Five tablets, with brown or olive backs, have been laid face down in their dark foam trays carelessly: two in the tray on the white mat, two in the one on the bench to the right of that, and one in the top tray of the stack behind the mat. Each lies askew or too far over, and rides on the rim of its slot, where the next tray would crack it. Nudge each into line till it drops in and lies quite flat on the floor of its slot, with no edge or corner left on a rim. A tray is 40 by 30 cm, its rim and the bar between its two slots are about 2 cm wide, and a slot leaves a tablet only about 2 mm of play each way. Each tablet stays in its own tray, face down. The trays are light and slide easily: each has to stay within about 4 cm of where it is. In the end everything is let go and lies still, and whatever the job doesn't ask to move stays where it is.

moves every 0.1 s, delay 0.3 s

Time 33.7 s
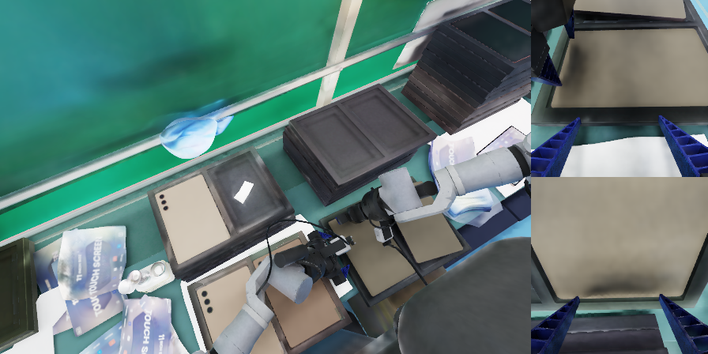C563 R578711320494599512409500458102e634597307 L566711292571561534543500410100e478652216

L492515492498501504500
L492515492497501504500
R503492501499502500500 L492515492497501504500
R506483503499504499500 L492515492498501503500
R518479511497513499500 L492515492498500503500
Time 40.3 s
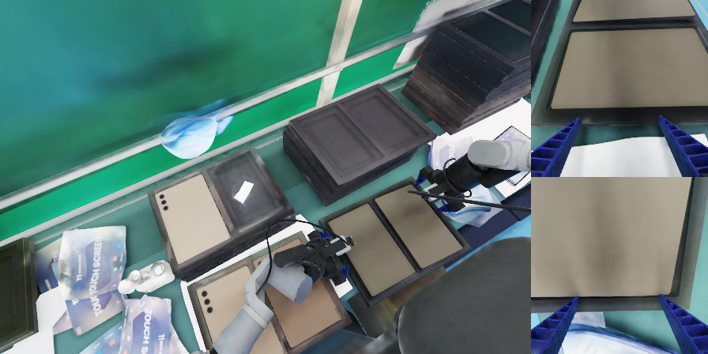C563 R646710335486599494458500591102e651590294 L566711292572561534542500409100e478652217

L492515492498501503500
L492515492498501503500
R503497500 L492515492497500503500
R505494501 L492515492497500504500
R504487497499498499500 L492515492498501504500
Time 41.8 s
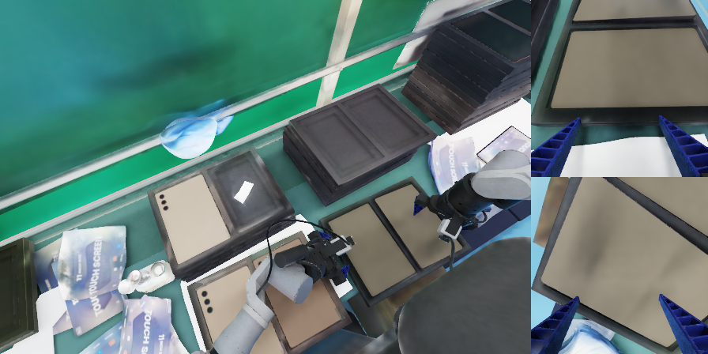C563 R638702308499599485414507550102e656575286 L566711292571562534543500410100e478652217

R497498454500473505500 L492515492497501504500
R501500468500481503500 L492515492498500504500
R502503479500489502500 L492515492498501504500
R503503492501495501500 L492515492498501503500
R503501496 L492515492498501503500
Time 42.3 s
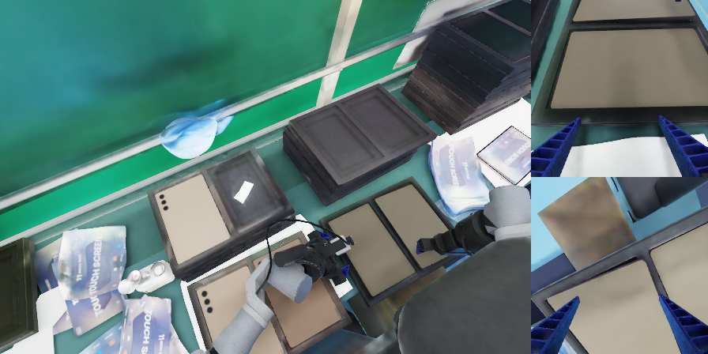C563 R634701284501599486400501498102e657570280 L566711292571561534543500409100e478652217

R502500499 L492515492497500503500
R503500500 L492515492497500503500
R503500500 L492515492498500504500
R503500500 L492515492498501504500
R503500500 L492515492498501503500
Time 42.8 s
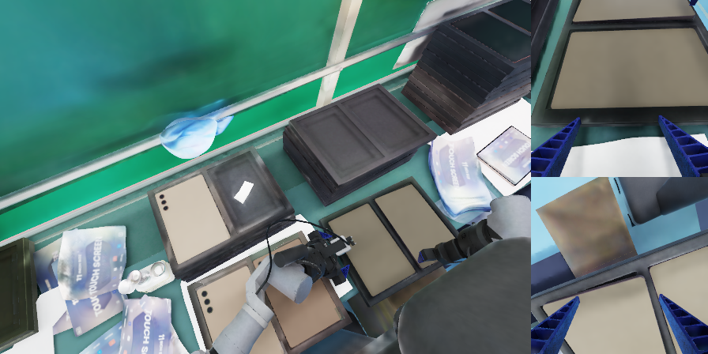C563 R633702280500599487400499491102e658569280 L566711292572561534542500409100e478652217

R503500501 L492515492497501503500
R502500501 L492515492497500503500
L492515492497500504500
L492515492498501504500
L492515493498501504500
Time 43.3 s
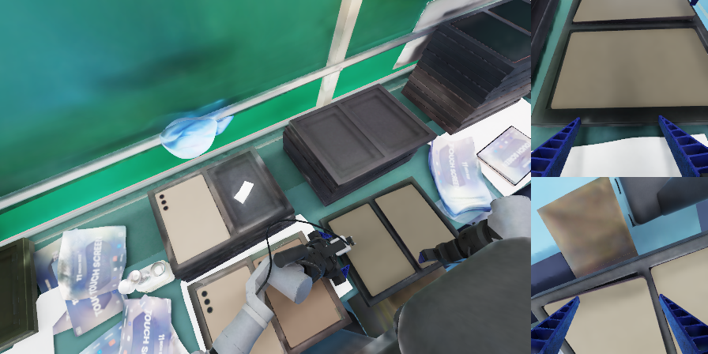C563 R634702280501599487400500491102e658569279 L566711292572561534542500409100e478652217

L492515493498501503500
L492515492498501503500
L492515492498500504500
L492515492497500504500
L492515492498501503500
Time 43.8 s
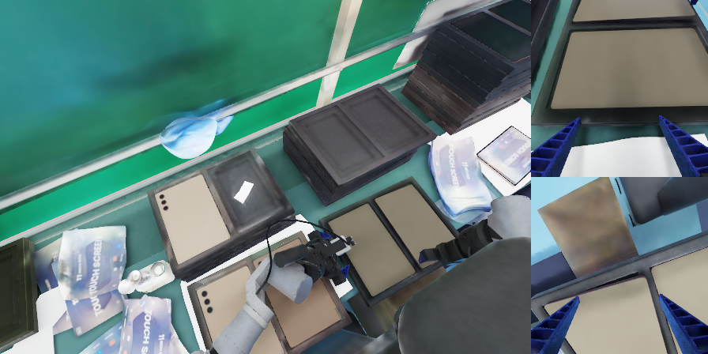C563 R634702280501599487400500491102e658569279 L566711292572561534542500409100e478652217

L492515493498501503500
L492515492497500503500
L492515492497500504500
L492515493498501504500
L492515493498501504500
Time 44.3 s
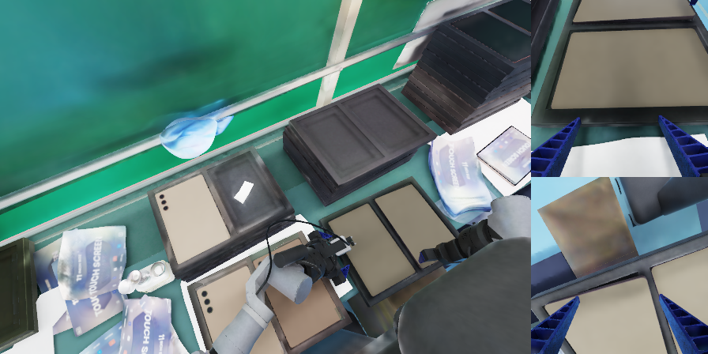C563 R634702280501599487400500491102e658569279 L566711292572561534542500409100e478652216

L492515492498501503500
L492515492497501503500
R500507500 L492515492497500503500
R499514500 L492515492498500504500
R498518497 L492515493498501504500
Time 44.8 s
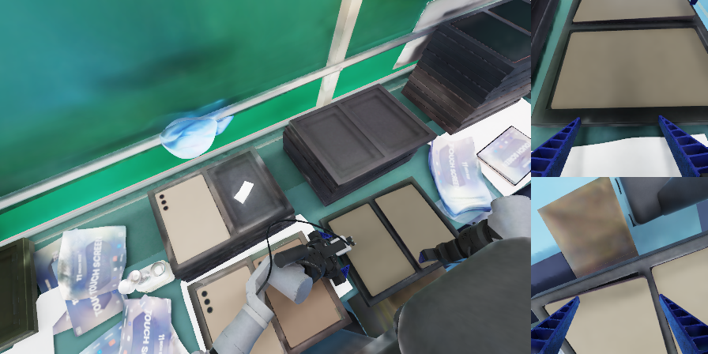C563 R634702280501599487400500491102e658570280 L566711292572561534542500409100e478652217

R499518497 L492515493498501504500
R500513498 L492515492497501504500
R499509498 L492515492498501504500
R500505501 L492515493498501503500
R502502503 L492515493498501503500
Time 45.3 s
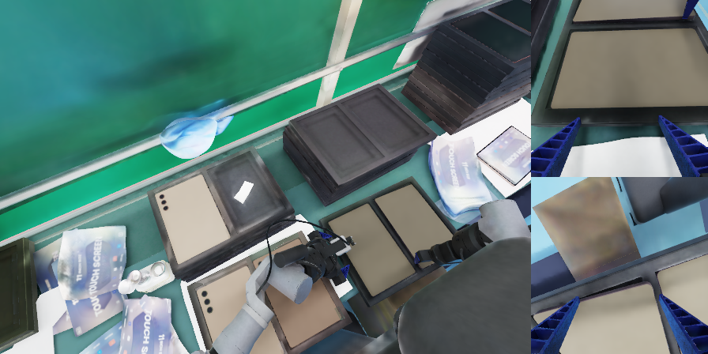C563 R634709281501599487400500491102e657575283 L566711292571561534543500410100e478652217

R503500506 L492515492497500504500
R503499507 L492515492498500504500
R502500508 L492515493498501504500
R501500508 L492515492498501503500
R499500508 L492515492498501503500
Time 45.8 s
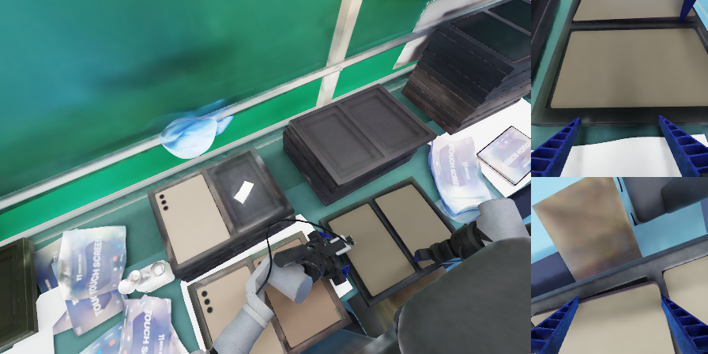C563 R635710282501599487400500491102e657577284 L566711292571561534543500410100e478652217

R498500508 L492515492498500503500
R498500505 L492515492497500503500
R498501501 L492515492497501504500
R499501500 L492515493498501504500
L492515493498501504500
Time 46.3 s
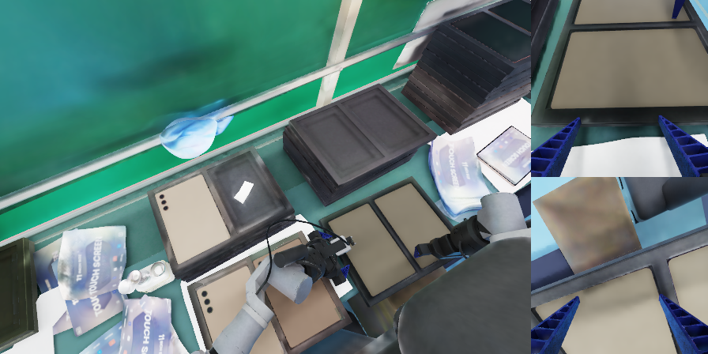C563 R636710285501599487400500491102e657576284 L566711292572561534543500409100e478652217

L492515492498501503500
R498500499 L492515492498500503500
R498500499 L492515492497500504500
L492515492498501504500
L492515493498501504500
